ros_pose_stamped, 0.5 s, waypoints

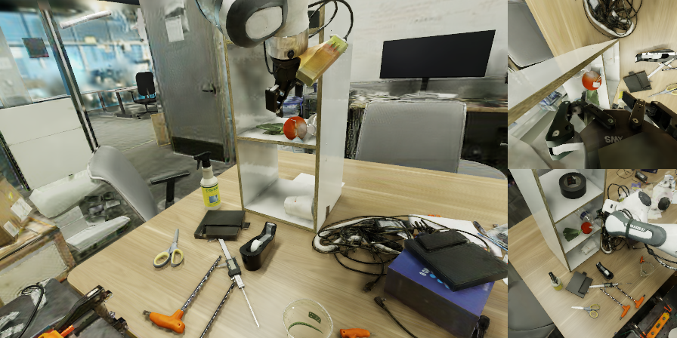R 734 -19 432, 51 23 -83, -86 23 -46, 79. Camera 118 -332 563, 74 54 -41, 56 -83 -7
pose: {position: {x: 0.7337, y: -0.0195, z: 0.4325}, orientation: {x: -0.616, y: 0.733, z: -0.079, w: 0.278}}
gripper: {position: 0.0794}

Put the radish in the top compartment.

pose: {position: {x: 0.7700, y: -0.0174, z: 0.4184}, orientation: {x: -0.571, y: 0.761, z: -0.069, w: 0.301}}
